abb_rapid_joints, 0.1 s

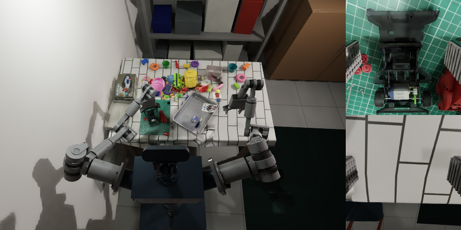R joints -61 80 119 -106 20 140 -3, 450 -417 127, -1 0 -100, 2 -100 0, 81. L joints 24 110 -81 -53 -16 108 -61, 515 154 36, 1 0 -100, 31 -95 0, 77. Camera -200 -37 1321, 47 2 -88, 0 -100 -2
T_ROB_R: MoveAbsJ [-61.4,79.6,118.9,-106.3,19.8,140.1,-2.8], vmax, fine, tool0;
T_ROB_R: g_MoveTo 80.6;
T_ROB_L: MoveAbsJ [23.6,110.5,-81.2,-52.8,-15.8,108.0,-60.7], vmax, fine, tool0;
T_ROB_L: g_MoveTo 76.9;

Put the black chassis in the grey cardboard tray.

T_ROB_L: MoveAbsJ [25.0,109.2,-77.4,-52.4,-19.3,105.5,-62.0], vmax, fine, tool0;
T_ROB_L: g_MoveTo 66.1;
